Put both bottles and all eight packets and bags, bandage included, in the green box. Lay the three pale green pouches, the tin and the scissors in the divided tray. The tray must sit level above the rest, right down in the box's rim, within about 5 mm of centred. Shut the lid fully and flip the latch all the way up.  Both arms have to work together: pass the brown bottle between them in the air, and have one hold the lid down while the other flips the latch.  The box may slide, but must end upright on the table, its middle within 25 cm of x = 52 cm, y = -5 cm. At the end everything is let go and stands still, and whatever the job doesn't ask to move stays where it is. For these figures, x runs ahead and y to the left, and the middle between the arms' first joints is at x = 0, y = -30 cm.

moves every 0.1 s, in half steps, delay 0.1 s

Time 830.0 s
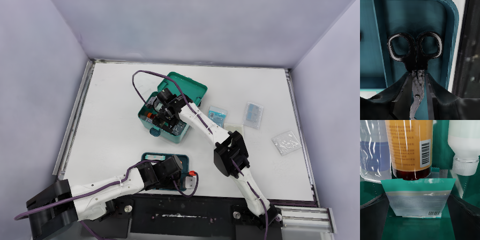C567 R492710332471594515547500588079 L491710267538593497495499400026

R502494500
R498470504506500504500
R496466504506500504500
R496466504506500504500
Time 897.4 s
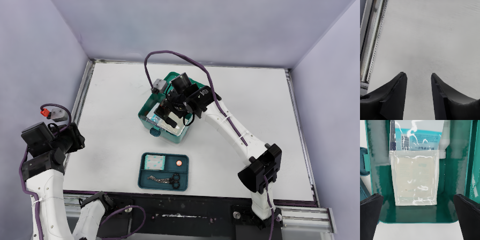C567 R494674332447580529548500588092 L401674305484572568597500523033

hold
hold
R500484462500492502474
R498472424500486504474
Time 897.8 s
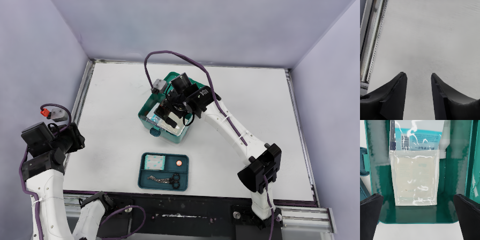C567 R494674332447580529548500588089 L401674305484572568597500523033

R498472368500472506472
R490458330507458512490
R477458313511446519493
R471472315513442525500
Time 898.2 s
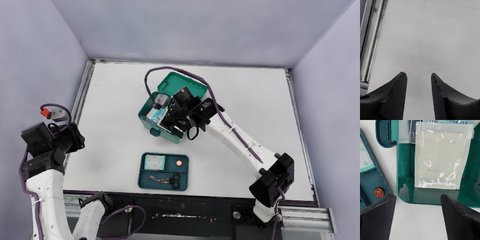C567 R498676314448583519539503592058 L401674305484572568597500523033

R473508343511448523500
R476538367507458520500
R475550405507470518500
R476554429507480516500
